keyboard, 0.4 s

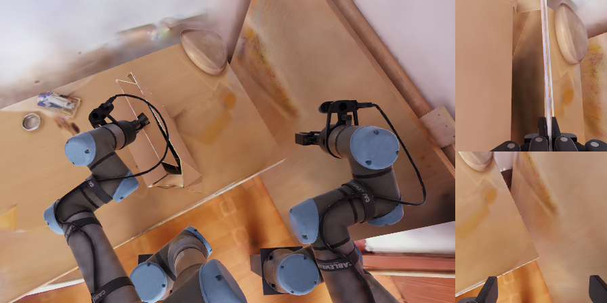R 274 786 309, -2 89 45, 100 -1 7, 88. L -247 937 405, 28 76 59, 70 -58 42, 5. Camera 1265, 3 95 31, 100 -3 0

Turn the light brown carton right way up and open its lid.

L> a20 f2 s12 i2 l3 x5
